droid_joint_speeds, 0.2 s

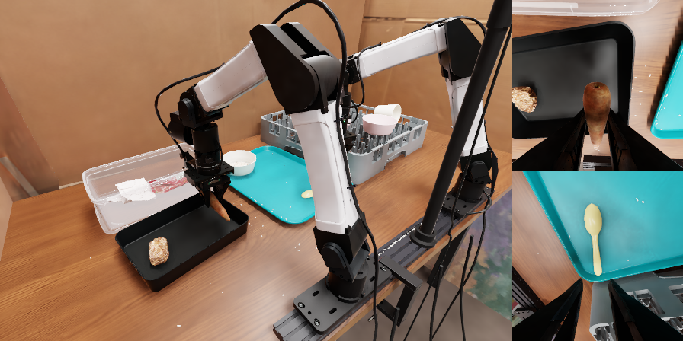R joints 40 112 90 -71 -1 -38, 277 -16 104, -4 -1 -100, 98 -20 -3, 32. L joints 16 109 79 -60 0 13, 334 350 78, -1 0 -100, 3 -100 0, 27. Camera -173 564 475, 72 -49 -50, -57 -82 -1

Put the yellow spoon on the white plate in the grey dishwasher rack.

[0.05, 0.04, -0.03, 0.11, 0.03, -0.11, 0.65, 0.00, 0.00, 0.00, 0.00, 0.00, 0.00, 1.00]
